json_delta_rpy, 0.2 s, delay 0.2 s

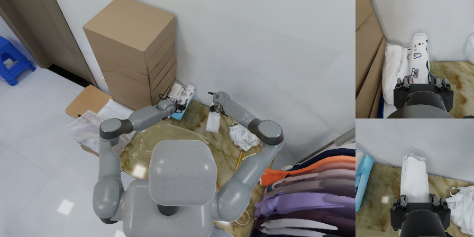R 650 -309 122, 30 -8 -95, -25 -97 0, 62. L 720 -69 132, 63 -35 -70, -48 -88 0, 59. Camera -103 -16 1359, 50 -2 -87, 0 -100 2

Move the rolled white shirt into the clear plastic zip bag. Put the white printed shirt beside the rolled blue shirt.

{"right": {"position": {"x": 0.2, "y": -0.3, "z": 0.0}, "grip": 0.23}, "left": {"position": {"x": 0.1, "y": 0.0, "z": 0.2}, "grip": 0.21}}
